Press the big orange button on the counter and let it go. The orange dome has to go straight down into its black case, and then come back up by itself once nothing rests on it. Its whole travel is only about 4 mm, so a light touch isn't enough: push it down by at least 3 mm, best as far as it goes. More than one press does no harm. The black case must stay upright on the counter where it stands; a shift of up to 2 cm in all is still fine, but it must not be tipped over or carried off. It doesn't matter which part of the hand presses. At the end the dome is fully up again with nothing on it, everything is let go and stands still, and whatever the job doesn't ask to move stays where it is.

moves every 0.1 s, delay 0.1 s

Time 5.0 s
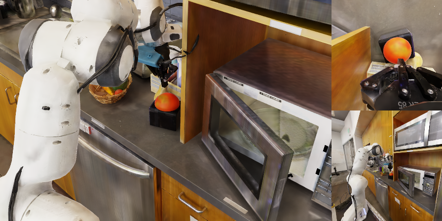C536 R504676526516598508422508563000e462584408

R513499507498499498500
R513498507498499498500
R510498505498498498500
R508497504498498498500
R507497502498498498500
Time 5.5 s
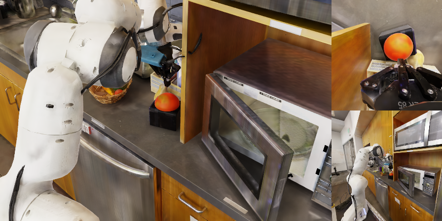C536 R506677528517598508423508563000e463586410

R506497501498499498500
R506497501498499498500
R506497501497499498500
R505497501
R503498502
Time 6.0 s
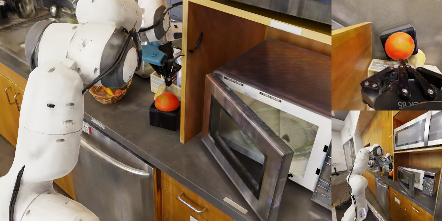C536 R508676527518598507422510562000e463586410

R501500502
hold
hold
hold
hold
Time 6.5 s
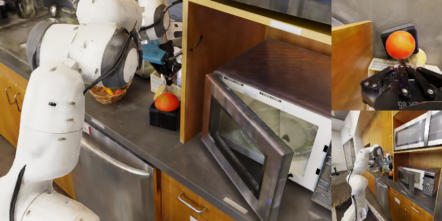C536 R508676528518598506422511562000e464587411

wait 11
R499502497
R498504496
R498506495
R498508494
R498510494
R498511495
R499511496
R499512498
R500511499
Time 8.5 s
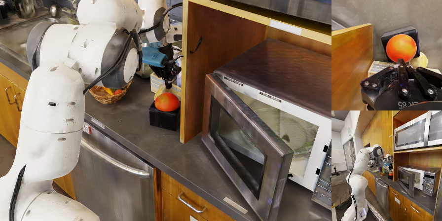C536 R507679526518598504422511561000e464587411

R500512500
R500512500
R500512501
R500513501
R500514502
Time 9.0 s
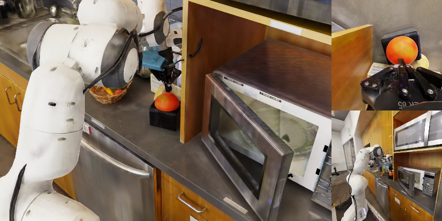C536 R507682526518598504422511561000e464587412

R500514502
R500514503
R500515502503501499500
R500514502503501499500
R500514502503501499500
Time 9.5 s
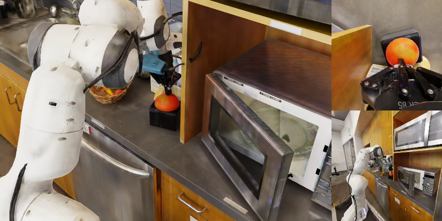C536 R507685525518598505421511560000e464588412

R500514502
R500515501
R499517501
R499519501
R500500500500500500500
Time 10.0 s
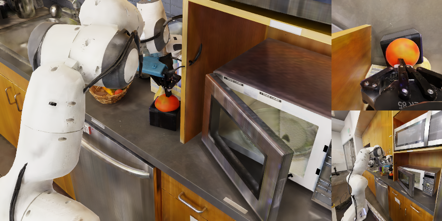C536 R507686525518598505421511560000e464588412

hold
hold
hold
R500489500
R500477500
R498460499500500500521
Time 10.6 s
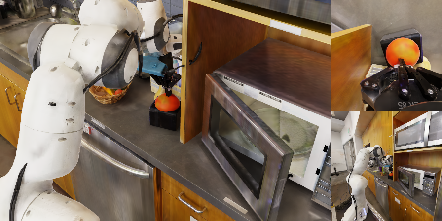C536 R508684525518598505421512560000e463587411

R495448498500500500521
R488446494501500501540
R481449491501500502540
R476461489501500503540
R473471488501500503540
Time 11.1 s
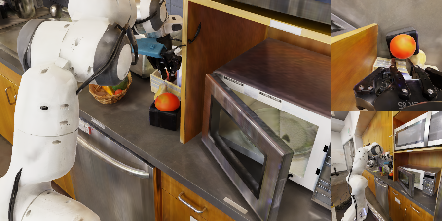C536 R506666523521598505421514560037e461583407

R478484491500500503540
R484494493500500503540
R489501495501500503531
R491504496501500503522
R492504496501500503514
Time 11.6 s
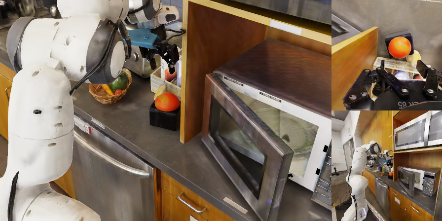C536 R503661522521598504421514559081e458581404

R492503497501501503505
R493501498501500503500
R496500499
hold
hold
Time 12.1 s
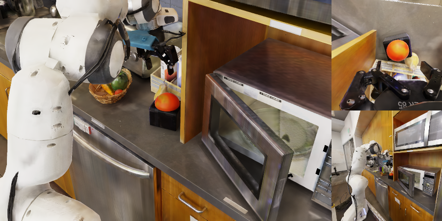C536 R500662521518598504421512560086e458581403

R501501502
R501501502
R501501502
hold
hold
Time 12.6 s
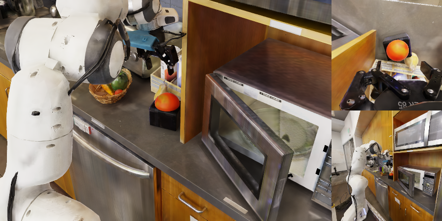C536 R501662521518598505421511560086e458581403

hold
hold
hold
hold
hold
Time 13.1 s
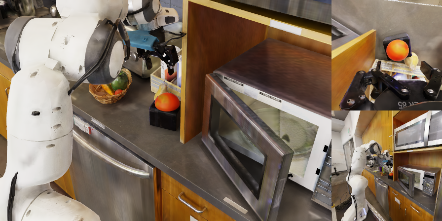C536 R501662521518598505421511560086e458581403

hold
hold
hold
hold
hold
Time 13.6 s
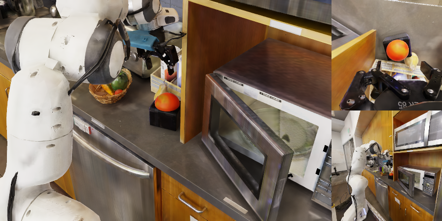C536 R501662521518598505421511560086e458581403

done
